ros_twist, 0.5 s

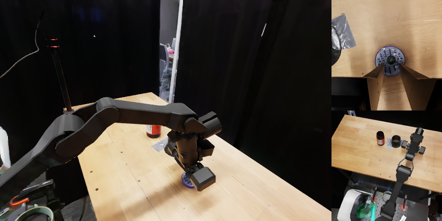R 540 -52 33, 25 -2 -97, -9 -100 0, 27. Camera 247 -324 474, 48 74 -47, 86 -51 6

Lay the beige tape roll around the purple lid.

twist: {linear: {x: -0.214, y: 0.021, z: 0.093}, angular: {x: 0.00, y: 0.10, z: 0.04}}
gripper: {position: 0.028}
